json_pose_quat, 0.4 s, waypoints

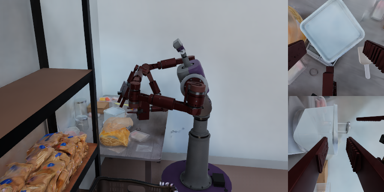R 543 -35 125, 93 35 3, -3 -1 100, 28. L 608 -25 184, 40 16 -90, 38 -93 0, 92. Base. Camera 184 1732 900, 13 -93 -34, -99 -14 0
{"right": {"position": [0.543, -0.035, 0.125], "rotation": [0.409, 0.395, 0.571, 0.592], "gripper": 0.028}, "left": {"position": [0.608, -0.025, 0.184], "rotation": [0.044, -0.957, -0.187, -0.216], "gripper": 0.092}, "base": [0.000, 0.000, 0.000]}

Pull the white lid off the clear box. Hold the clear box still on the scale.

{"right": {"position": [0.544, -0.036, 0.127], "rotation": [0.409, 0.395, 0.570, 0.592]}, "left": {"position": [0.610, -0.023, 0.185], "rotation": [0.044, -0.957, -0.190, -0.215]}}
